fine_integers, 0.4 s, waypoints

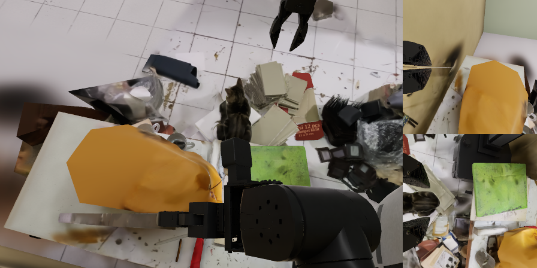R 342 -544 308, 5 48 -87, 99 8 10, 49. L 570 58 459, 71 5 -70, -68 -18 -71, 2. Camera 481 103 1050, 7 -38 -92, -98 -19 0
34223,-54405,30808,-18676,-20683,-5862,4869,56996,5780,45879,-19327,15747,-7604,194

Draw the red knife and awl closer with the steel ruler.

34251,-54331,30833,-18690,-20699,-5832,5048,59066,5873,41348,-18544,14972,-8271,0
